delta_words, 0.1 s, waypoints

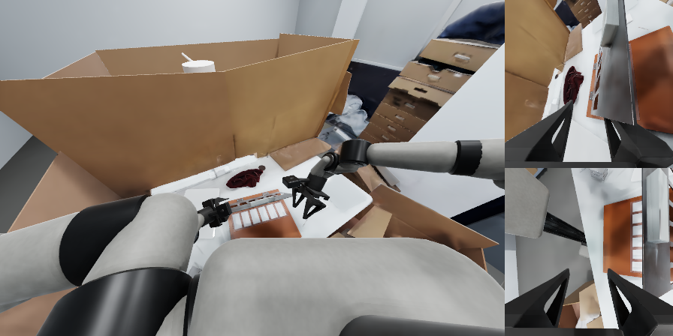R 162 455 231, -36 80 -49, -26 41 87, 61. L -103 532 293, 61 46 64, 36 56 -74, 47. Base. Camera 693, -1 72 69, 100 1 0

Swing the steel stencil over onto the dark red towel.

R down 1 near 1 tipaway 0 open 1 L left 13 up 15 away 33 tipnear 9 ccw 7 tipright 11 close 1 B500500500
